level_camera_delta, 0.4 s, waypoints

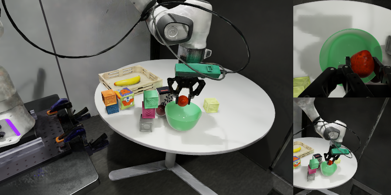R 142 378 579, -3 100 -2, -100 -3 5, 44. Camera 521, 0 53 85, 100 0 0

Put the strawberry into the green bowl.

R509513505502498496460
